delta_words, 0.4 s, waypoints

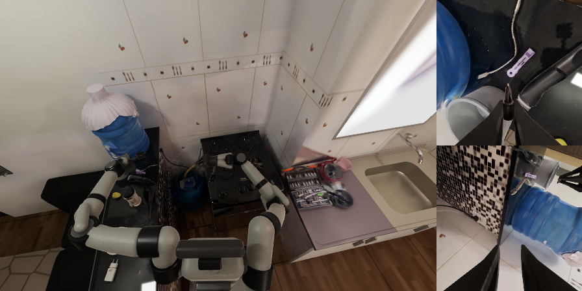R -136 883 590, -87 45 17, -48 -84 -26, 21. L -515 893 584, -7 91 41, 47 39 -79, 10. Camera 1159, -2 77 63, 100 3 0

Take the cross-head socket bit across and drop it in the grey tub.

R right 0 open 1 L left 111 down 4 away 16 tipaway 2 ccw 10 tipleft 10 close 5
